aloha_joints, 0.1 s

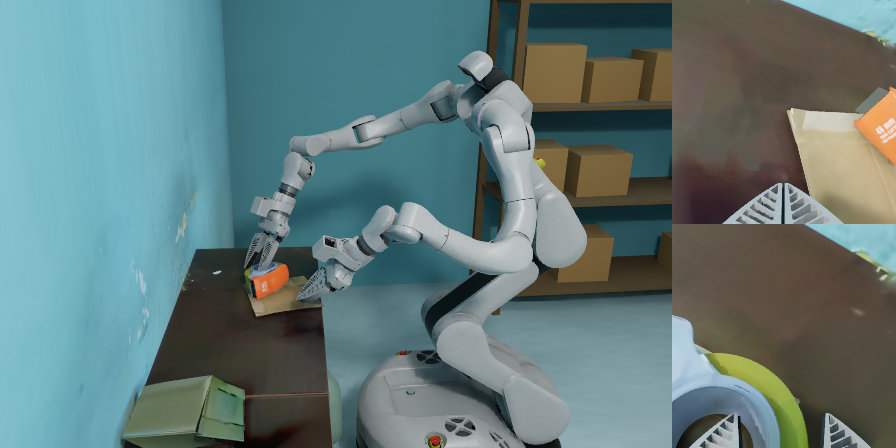R joints 8 -34 -65 -85 73 -60 -11, 653 -39 54, 43 33 -84, 62 -79 0, 52. L joints 57 24 -17 -122 -86 74 38, 522 227 77, 64 -30 -71, -1 -92 38, 0. Camera 594 1784 854, -10 -93 -34, -99 10 0
[0.997, 0.423, -0.300, -2.134, -1.507, 1.300, 0.660, 0.00, 0.143, -0.601, -1.127, -1.477, 1.272, -1.041, -0.194, 0.43]

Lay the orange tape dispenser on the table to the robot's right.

[0.997, 0.423, -0.300, -2.134, -1.507, 1.300, 0.660, 0.00, 0.143, -0.601, -1.127, -1.477, 1.272, -1.041, -0.193, 0.08]
